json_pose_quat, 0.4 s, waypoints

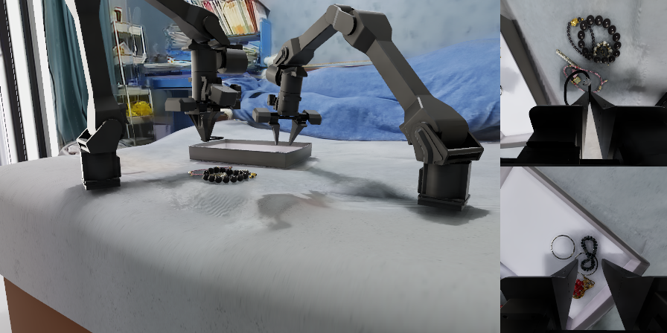R 407 -1 51, 20 15 -97, 40 -91 -6, 36. L 181 153 86, 0 1 -100, -89 46 1, 1. Camera -605 -127 172, 96 21 -19, 22 -98 -1
{"right": {"position": [0.407, -0.001, 0.051], "rotation": [0.053, -0.972, -0.200, -0.114], "gripper": 0.036}, "left": {"position": [0.181, 0.153, 0.086], "rotation": [0.002, -0.522, 0.853, 0.005], "gripper": 0.001}}

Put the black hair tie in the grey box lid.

{"right": {"position": [0.388, -0.084, 0.119], "rotation": [0.053, -0.954, -0.264, -0.134], "gripper": 0.039}, "left": {"position": [0.182, 0.152, 0.087], "rotation": [0.002, -0.521, 0.854, 0.001], "gripper": 0.000}}
